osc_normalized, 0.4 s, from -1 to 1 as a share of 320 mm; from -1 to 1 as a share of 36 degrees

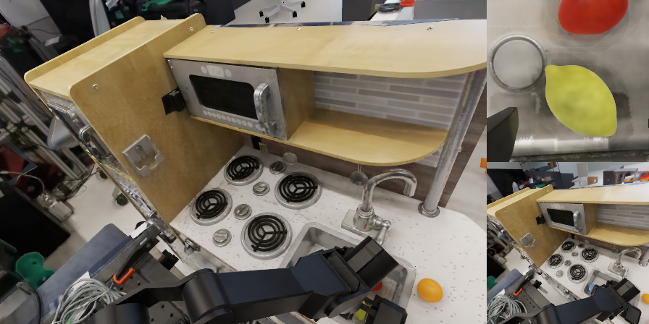R 533 -215 -1, 36 -6 -93, 1 -100 6, 65. Camera 324 -282 618, 46 59 -67, 62 -75 -23

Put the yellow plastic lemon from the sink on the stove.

[0.008, 0.000, -0.023, 0.003, 0.005, 0.001, -0.56]
